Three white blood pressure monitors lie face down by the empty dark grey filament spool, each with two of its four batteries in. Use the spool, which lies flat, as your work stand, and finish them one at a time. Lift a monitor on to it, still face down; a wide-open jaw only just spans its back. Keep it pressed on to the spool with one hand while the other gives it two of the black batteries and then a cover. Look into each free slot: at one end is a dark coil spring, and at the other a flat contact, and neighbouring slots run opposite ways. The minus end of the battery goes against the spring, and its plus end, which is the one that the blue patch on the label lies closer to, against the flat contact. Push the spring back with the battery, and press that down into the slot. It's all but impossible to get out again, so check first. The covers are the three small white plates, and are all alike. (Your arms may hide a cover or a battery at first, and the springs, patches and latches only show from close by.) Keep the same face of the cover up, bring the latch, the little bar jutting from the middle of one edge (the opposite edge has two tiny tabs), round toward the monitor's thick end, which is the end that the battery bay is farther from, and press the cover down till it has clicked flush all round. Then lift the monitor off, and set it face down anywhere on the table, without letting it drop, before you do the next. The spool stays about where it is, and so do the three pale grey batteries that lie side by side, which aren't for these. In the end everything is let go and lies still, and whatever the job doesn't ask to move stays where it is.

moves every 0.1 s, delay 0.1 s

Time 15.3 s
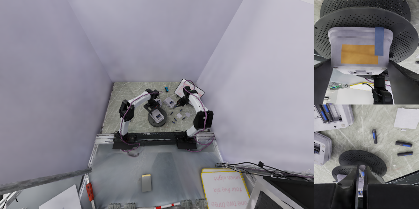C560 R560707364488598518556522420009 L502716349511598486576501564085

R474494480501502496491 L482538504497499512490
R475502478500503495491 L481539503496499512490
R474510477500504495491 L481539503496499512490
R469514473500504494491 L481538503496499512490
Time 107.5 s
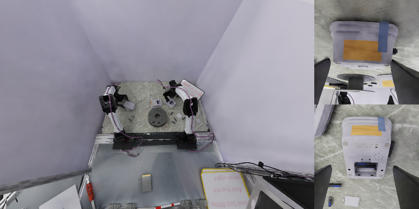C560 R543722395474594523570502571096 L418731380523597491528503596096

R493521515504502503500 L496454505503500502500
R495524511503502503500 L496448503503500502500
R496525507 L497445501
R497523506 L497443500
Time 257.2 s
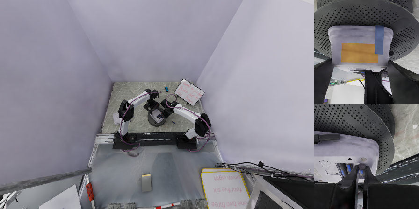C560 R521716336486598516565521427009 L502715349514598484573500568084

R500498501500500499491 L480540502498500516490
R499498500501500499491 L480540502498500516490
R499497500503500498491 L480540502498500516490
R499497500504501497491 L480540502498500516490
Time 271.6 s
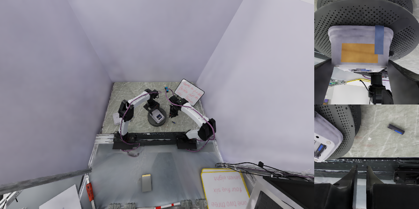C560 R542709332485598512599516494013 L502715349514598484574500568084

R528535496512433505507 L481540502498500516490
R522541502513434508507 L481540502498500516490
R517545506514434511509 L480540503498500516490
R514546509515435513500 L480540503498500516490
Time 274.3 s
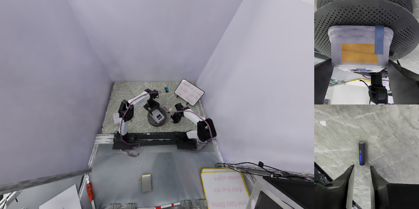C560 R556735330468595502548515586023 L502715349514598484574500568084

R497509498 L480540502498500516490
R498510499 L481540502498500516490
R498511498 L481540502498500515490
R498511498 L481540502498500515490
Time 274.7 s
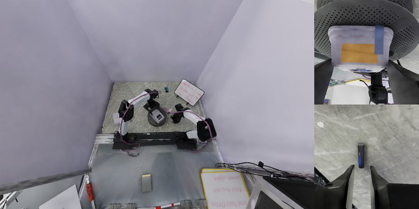C560 R556737330467594503548514586023 L502715349514598484574500568084

R498510497 L480540502498500516490
R498507498 L481540502498500516490
R498505498 L481540502498500516490
R498504497 L480540502498500516490
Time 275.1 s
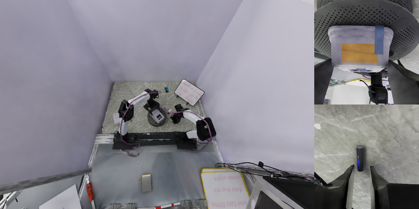C560 R556739330467594503548514587023 L502715349514598484574500568084

R499504496 L480540503498500516490
R499504496 L480540503498500516490
R499504497 L481540502498500516490
R500503498 L481540502498500515490
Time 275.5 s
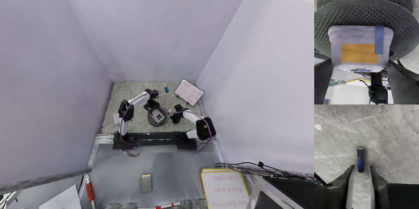C560 R556739330467595502548515587023 L502715349514598484574500568084

L481540502498500516490
L480540503498500516490
L481540502498500516490
L480540503498500516490
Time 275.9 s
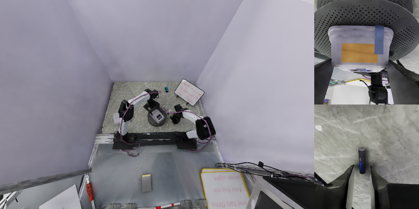C560 R556740329468595501549515586023 L502715349514598484574500568084

R501500500500500499476 L481540502498500516490
R501500500500500499476 L481540502498500515490
R501500500500500499484 L481540502498500516490
R501500500500500499491 L480540502498500516490
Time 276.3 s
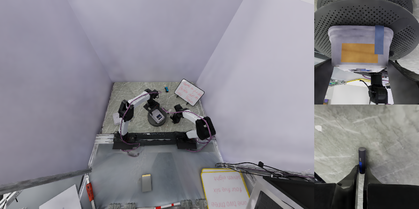C560 R556740329468595501549515586009 L502715349514598484574500568084

R501500500500500499491 L481540502498500516490
R501500500500500499491 L480540503498500515490
L480540503498500515490
R501499500 L480540502498500516490
R498478500499505499491 L481540502498500516490
R495457500498510498491 L481540502498500516490
R487441502496527498491 L481540502498500516490
R480432504494541498491 L480540503498500515490
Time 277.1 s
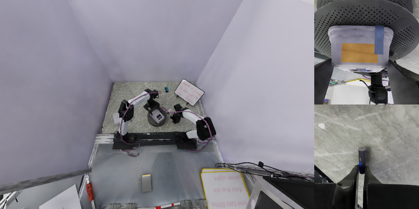C560 R555735329470596502553515584009 L502715349514598484574500568084

R477436499489553498491 L480540503498500516490
R477442494485559497491 L480540503498500516490
R473450492483562499491 L481540502498500516490
R469458493482564500491 L481540502498500515490
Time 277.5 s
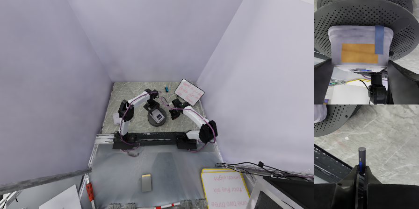C560 R546716332473596510582518554009 L502715349514598484574500568084

R463469495483565502491 L481540502498500515490
R457476497484565503491 L481540502498500516490
R450484501486566505491 L481540502498500516490
R445489504488566507491 L481540502498500516490
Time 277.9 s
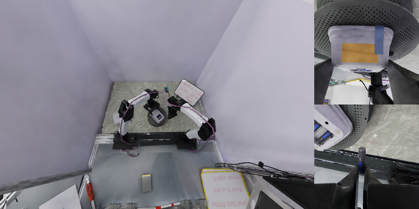C560 R534707330478597508597523499009 L502715349514598484574500568084

R441493508490567509491 L480540503498500516490
R438494512493567511491 L480540503498500516490
R453497516498551510491 L480540503498500516490
R470499518501535508491 L481540502498500516490
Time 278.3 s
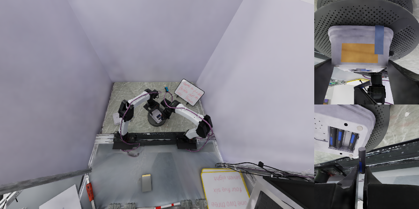C560 R518708327480598508581521446009 L502715349514598484574500568084

R486499518503521506491 L481540502498500516490
R494501515503512503491 L481540502498500516490
R498502510502507502491 L480540503498500516490
R499502507502504501491 L480540503498500516490
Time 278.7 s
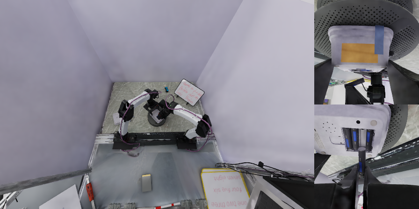C560 R512708330477596513567525430009 L502715349514598484574500568084

R500501506501503501491 L480540503498500516490
R501501506 L481540502498500515490
R501500505 L481540502498500515490
R501500505 L481540502498500516490
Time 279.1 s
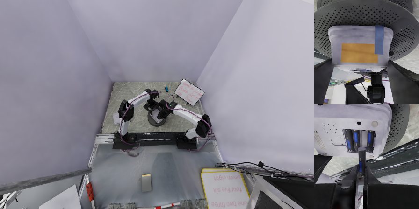C560 R512708331477596514565526429009 L502715349514598484574500568084

R501500505 L481540502498500516490
R501501504 L481540502498500515490
R502501503 L480540503498500516490
R501501502 L480540503498500516490
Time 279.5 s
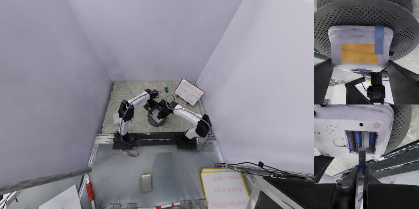C560 R512708332477596515564527428009 L502715349514598484574500568084

L481540502498500516490
L481540502498500516490
L481540502498500516490
L480540503498500516490
R500502501 L480540503498500516490
R500505501499500499491 L480540503498500516490
R500507501498500498491 L481540502498500515490
R500509500498499497491 L481540502498500516490
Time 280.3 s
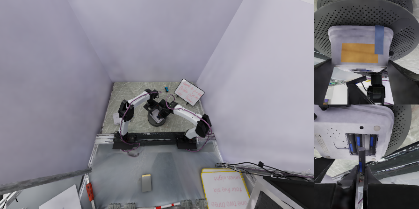C560 R512709332477596515564526428009 L502715349514598484574500568084

R500508500498499497491 L481540502498500516490
R500506500 L481540502498500516490
R500505500499499498491 L480540503498500516490
R500504500 L480540503498500515490
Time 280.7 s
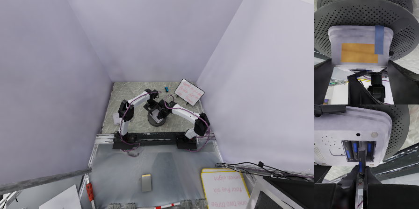C560 R512712332480597512565523427009 L502715349514598484574500568084

R501505500499499498491 L480540503498500515490
R501505500 L481540502498500516490
R501504500499499499491 L481540502498500516490
R501504500 L481540502498500516490
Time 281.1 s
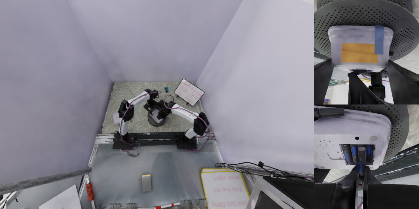C560 R512714332481598511565521427009 L502715349514598484574500568084

R502503500 L480540503498500515490
R501502499 L480540503498500515490
R501501499 L481540502498500516490
R501501498 L481540502498500516490
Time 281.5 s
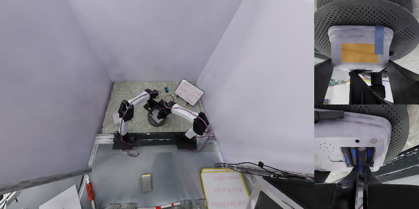C560 R513714333482598511565521427009 L502715349514598484574500568084

R501501498 L481540502498500516490
R501501498 L480540503498500515490
L480540503498500515490
L481540502498500516490
L481540502498500516490
L481540502498500516490
R502500501499500500491 L480540503498500515490
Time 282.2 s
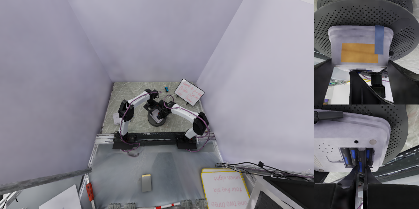C560 R513715333482598511565520427009 L502715349514598484574500568084

R503500503 L480540503498500515490
R505500504 L476539497496500518490
R505500503 L472539492494501519490
R504500503 L471539491493501520490
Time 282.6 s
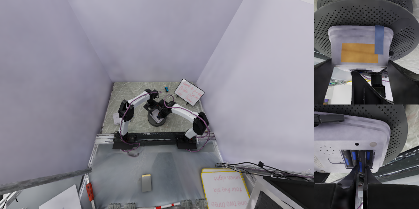C560 R513714333481598511565520427009 L502715349514598484574500568084

R507501505501501497491 L469539489492502520490
R509501507503502496491 L467538486491502521490
R510502509504503495491 L465538484490502522490
R511502510504503495491 L465538483490502522490
